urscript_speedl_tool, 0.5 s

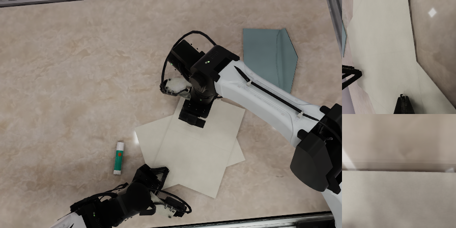R 58 734 209, -7 100 -7, 37 9 93, 95. L -33 738 30, 58 64 50, -36 75 -55, 0. Camera 752, -2 97 25, 100 2 0

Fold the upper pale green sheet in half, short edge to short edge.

speedl(in_tool([-0.001, 0.002, 0.000, 0.00, 0.00, 0.01]), a=5) # right
rq_move(1) # right
speedl(in_tool([0.002, -0.002, 0.000, 0.00, 0.01, 0.00]), a=5) # left
rq_move(254) # left
